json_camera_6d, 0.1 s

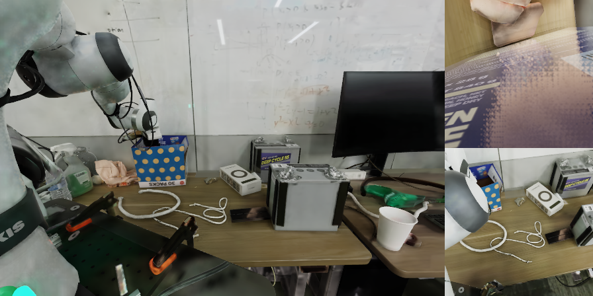R -381 79 996, -9 89 44, 19 -42 89, 40. Camera 492, -1 -95 -31
{"arm": {"position": [-0.381, 0.079, 0.996], "rotation": [-0.978, -0.165, 0.128, 0.187, -0.418, 0.889], "gripper": 0.040}}

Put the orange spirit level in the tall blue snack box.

{"arm": {"position": [-0.375, 0.079, 0.998], "rotation": [-0.977, -0.167, 0.131, 0.191, -0.422, 0.886], "gripper": 0.001}}
